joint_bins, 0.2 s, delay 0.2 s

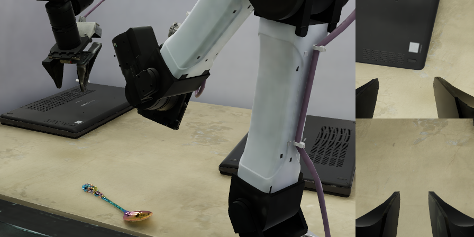R joints 65 83 37 16 52 42, 263 -30 130, 94 14 -32, 5 -96 -28, 32. L joints -2 102 85 -51 -4 -10, 385 293 128, 36 5 -93, 15 -99 0, 60. Camera -503 -410 418, 85 40 -33, 43 -90 0

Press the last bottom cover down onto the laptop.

128 128 128 128 128 128 93 126 124 126 128 127 126 173
